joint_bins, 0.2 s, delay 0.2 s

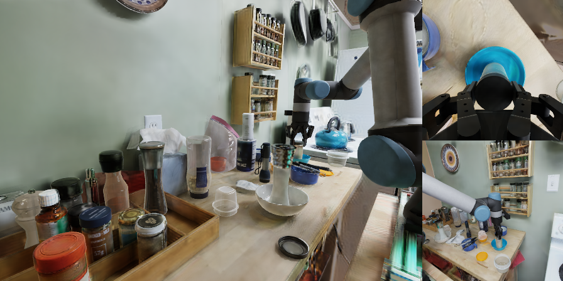R joints -225 -73 110 -127 -90 -4, 475 -284 103, 0 -1 -100, -66 -75 0, 46. Camera 95 736 311, 67 -72 -19, -73 -69 1

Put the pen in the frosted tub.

128 128 129 128 128 128 205
